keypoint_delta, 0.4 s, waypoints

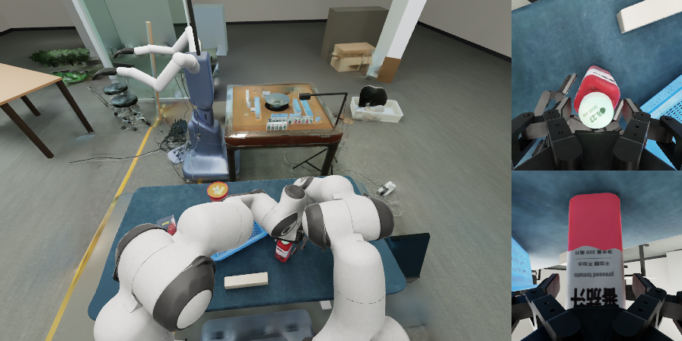R 126 967 449, -61 44 -66, 73 -1 -68, 85. L 125 887 447, 0 100 0, -97 0 25, 62. Camera 1063, 0 72 70, 100 0 0

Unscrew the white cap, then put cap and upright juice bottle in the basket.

R501501500504500497498500503 L502497503495500500504500498
